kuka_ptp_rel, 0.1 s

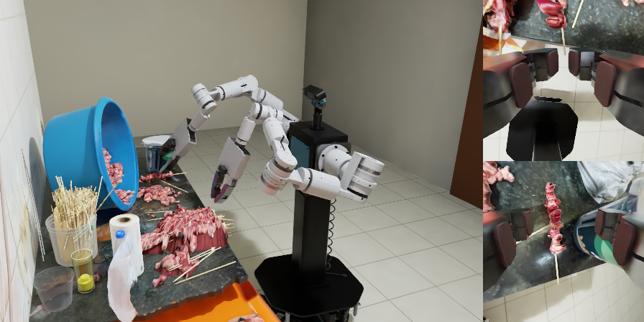R joints 33 100 124 42 -67 77 31, 696 -334 882, 47 -51 -72, -8 -84 54, 101. L joints -23 88 -17 -91 -93 99 -104, 507 64 825, 34 -15 -93, 15 -97 21, 25. Torso joints 10. Base. Head 0 26. Camera 883 1755 1640, -26 -90 -34, -96 28 0

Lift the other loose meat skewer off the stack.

R: GRIP(100.9)
L: PTP_REL {A1 0.25, A2 0.01, A3 0.18, A4 -0.13, A5 0.04, A6 -0.22, A7 0.01}
L: GRIP(29.2)
